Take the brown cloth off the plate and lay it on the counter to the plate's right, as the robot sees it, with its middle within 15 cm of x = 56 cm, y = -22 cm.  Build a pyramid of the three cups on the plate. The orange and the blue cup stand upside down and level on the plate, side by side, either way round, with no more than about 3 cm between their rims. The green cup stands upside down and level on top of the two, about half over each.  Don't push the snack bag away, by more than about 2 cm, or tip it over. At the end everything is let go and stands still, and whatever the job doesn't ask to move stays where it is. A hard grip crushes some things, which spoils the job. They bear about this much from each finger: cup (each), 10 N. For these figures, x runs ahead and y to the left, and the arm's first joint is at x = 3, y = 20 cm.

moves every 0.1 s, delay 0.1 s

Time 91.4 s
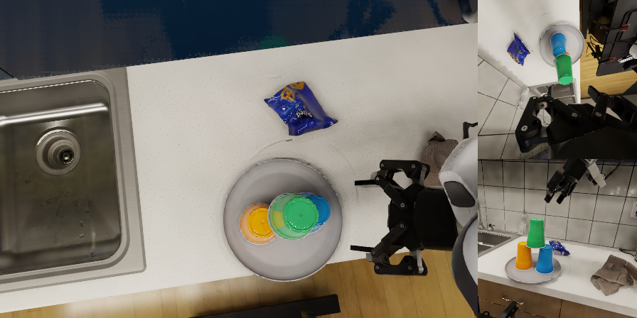C579 R538649257447584506488500401087e534556146

done
